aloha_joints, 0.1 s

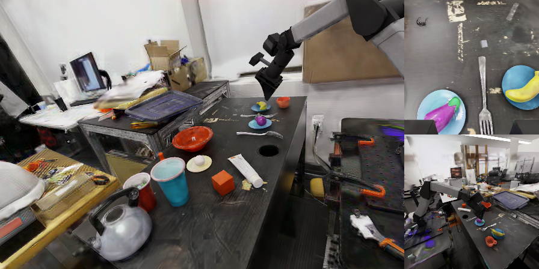R joints -34 130 109 -36 -18 -27, 467 -275 114, 60 -4 -80, -4 -100 2, 25. Camera 229 544 439, 55 -69 -47, -83 -51 -22
[-0.594, 2.273, 1.904, -0.620, -0.313, -0.465, 0.33]

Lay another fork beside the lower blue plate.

[-0.597, 2.215, 1.865, -0.615, -0.307, -0.466, 0.33]
